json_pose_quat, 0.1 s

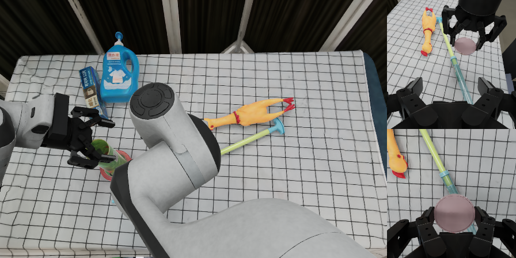R 414 14 183, -1 -3 -100, -100 -1 1, 61. L 438 169 246, 6 -72 -69, -98 -17 9, 85. Camera 241 -44 852, 36 2 -93, 2 -100 -1
{"right": {"position": [0.414, 0.014, 0.183], "rotation": [0.015, 0.710, -0.704, 0.007], "gripper": 0.061}, "left": {"position": [0.438, 0.169, 0.246], "rotation": [0.285, 0.714, -0.579, 0.273], "gripper": 0.085}}

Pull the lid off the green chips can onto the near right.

{"right": {"position": [0.409, -0.027, 0.169], "rotation": [0.000, 0.707, -0.707, -0.002], "gripper": 0.021}, "left": {"position": [0.427, 0.133, 0.237], "rotation": [0.216, 0.755, -0.583, 0.209]}}
